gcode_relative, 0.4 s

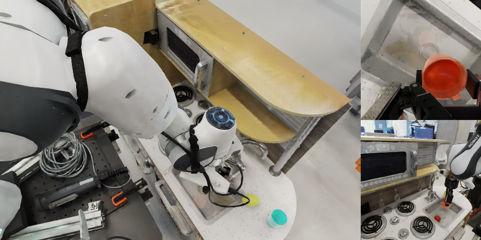R 567 -161 136, -3 1 -100, -60 80 3, 58. Camera 329 -398 912, 30 51 -81, 86 -51 0

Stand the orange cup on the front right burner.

G91 G1 X-1.7 Y91.8 Z-1.5 A0.2 B0.0 C-20.2 S18.5
